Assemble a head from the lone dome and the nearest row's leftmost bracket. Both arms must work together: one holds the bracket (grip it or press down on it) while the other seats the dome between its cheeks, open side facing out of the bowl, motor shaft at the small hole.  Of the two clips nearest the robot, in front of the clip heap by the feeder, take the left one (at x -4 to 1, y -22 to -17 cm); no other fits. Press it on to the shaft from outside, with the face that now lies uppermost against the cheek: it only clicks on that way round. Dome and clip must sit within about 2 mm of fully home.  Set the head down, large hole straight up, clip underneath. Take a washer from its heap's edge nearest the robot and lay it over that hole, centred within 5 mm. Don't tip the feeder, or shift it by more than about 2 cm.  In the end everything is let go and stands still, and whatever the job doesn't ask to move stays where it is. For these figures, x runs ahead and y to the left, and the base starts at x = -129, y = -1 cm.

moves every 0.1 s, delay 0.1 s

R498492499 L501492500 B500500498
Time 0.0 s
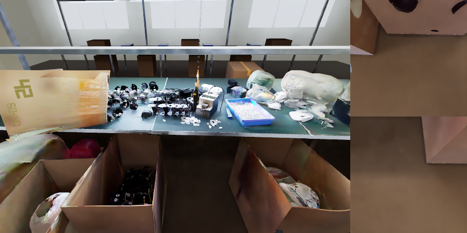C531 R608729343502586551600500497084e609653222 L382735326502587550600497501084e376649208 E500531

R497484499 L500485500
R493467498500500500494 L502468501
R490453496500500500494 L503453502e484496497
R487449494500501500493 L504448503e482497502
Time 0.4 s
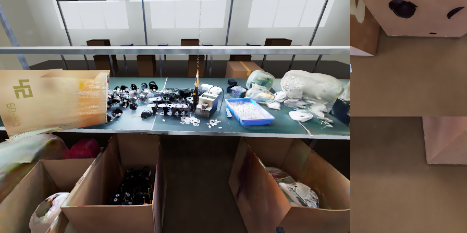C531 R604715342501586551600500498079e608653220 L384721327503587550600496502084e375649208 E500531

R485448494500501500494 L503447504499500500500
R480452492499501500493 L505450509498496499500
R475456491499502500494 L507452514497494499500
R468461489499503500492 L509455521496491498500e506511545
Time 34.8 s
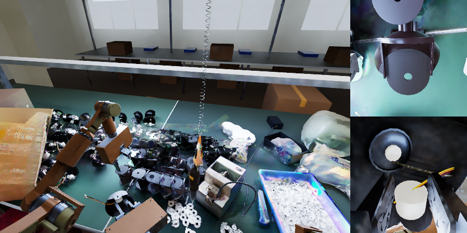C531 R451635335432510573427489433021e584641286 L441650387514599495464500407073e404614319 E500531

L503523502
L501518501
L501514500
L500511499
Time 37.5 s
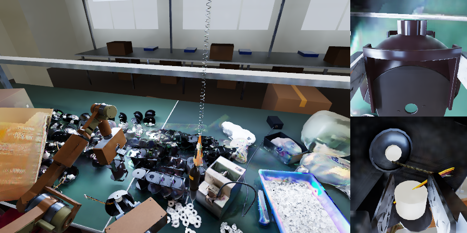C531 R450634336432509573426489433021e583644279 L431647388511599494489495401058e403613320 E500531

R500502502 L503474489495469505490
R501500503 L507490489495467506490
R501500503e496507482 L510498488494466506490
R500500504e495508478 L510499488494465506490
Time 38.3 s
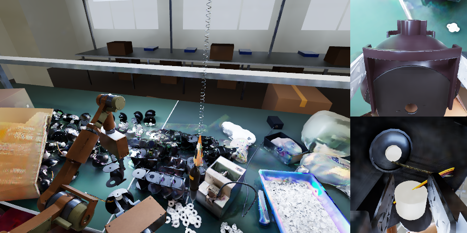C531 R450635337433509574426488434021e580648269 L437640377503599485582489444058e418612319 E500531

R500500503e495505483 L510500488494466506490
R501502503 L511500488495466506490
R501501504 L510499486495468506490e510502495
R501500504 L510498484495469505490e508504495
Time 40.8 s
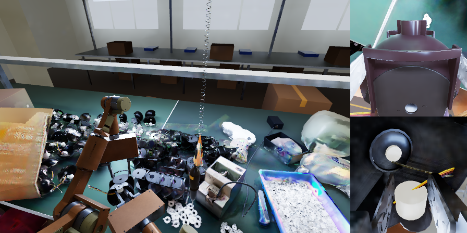C531 R448637346434509574425488435021e575648265 L445637363506597475597500524058e429614313 E500531

R498502508
R498502508
R498503508
R498502508e495499498
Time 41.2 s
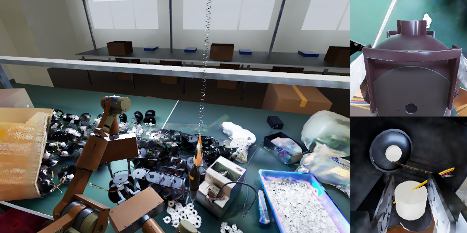C531 R448639349434509574425488435021e574648267 L445637363506597475597500524058e429614313 E500531

R498503507e494499497
R498502507
R498502507
R498502506
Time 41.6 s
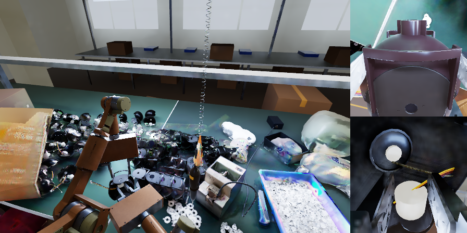C531 R447640353434509574425488435021e573647267 L445637363506597475597500524058e429614313 E500531

R499502504
R499501504
R499501504
R499501504
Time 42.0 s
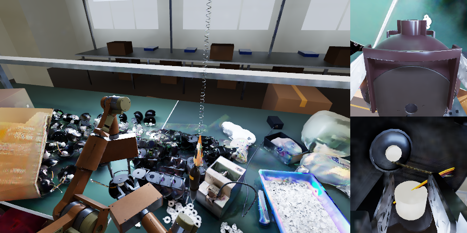C531 R446640354434509574425488435021e572646268 L444637364506597475597500525058e429614313 E500531

R499502504e496500496
R499502504e495500495
R499502504
R499501504
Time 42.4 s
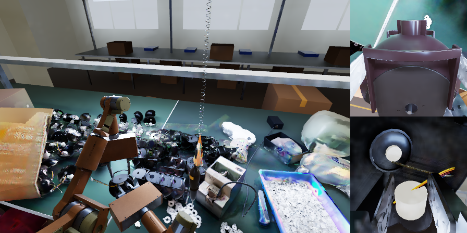C531 R446641356434509574425488435021e571646268 L444637364506597475597501525058e429614313 E500531

R499501504
R500501503
hold
hold
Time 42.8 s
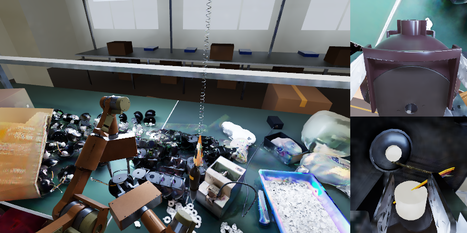C531 R445641357433508574426488434021e570646268 L444638364506597476597501525058e428614313 E500531

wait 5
L501500499500501500515
L501500499500501500515
hold
hold
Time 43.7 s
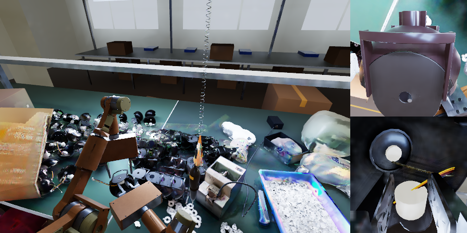C531 R446642357434509574425488435021e570646268 L445637364506597475597500524073e429614313 E500531

hold
hold
L500493501
L499486503
L496477506502502499500
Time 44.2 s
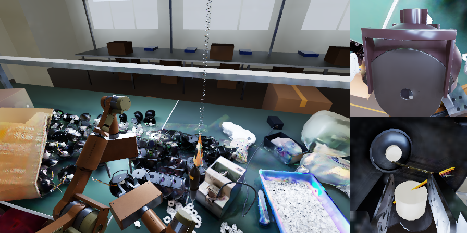C531 R446642357434509574425488435021e570646267 L445635364505597475597501524073e428613314 E500531

L493470507504504498500
R503500497490503512490 L486482502511509495500e480508501
R505500493480505523490 L480497497517514492500e470527490
R506502490474507530490 L477505494518515492500
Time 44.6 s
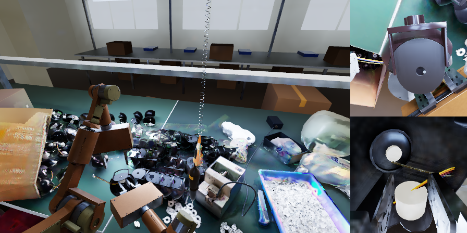C531 R447641356435508576427465441021e566647259 L439627365511599489599490509073e422615315 E500531

R507502489470508535490 L476505494518515492500
R507503487470508536490 L478507492518516492500
R507503489470508536490 L480509490518515493500
R506504488470508537490e499501484 L485511487517515493500e466533470
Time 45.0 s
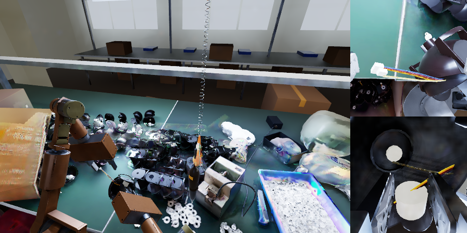C531 R449641351440508580459411479021e559647241 L430629362524596513596479480073e410629305 E500531

R507504489473508535490 L488514485517515492500e466533465
R508506489472508537490 L492517482517514492492
R508508489473508537490 L496519480516513493492
R507509489475508536490e507504495 L500523477515513493490
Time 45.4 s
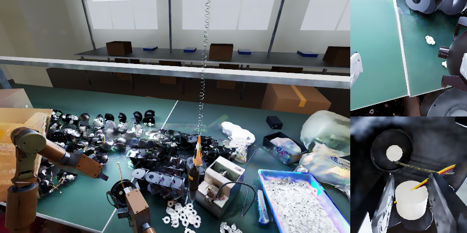C531 R453644347446509584516404521021e559648235 L427635355541586530585476453066e398643287 E500531

R507510490476508536490e507504496 L503526474514513493491
R507512490477508536490 L505527472514513494490
R507513490478508536490 L506528470514513494492
R507514489477509537490e506503497 L507528470514513493490
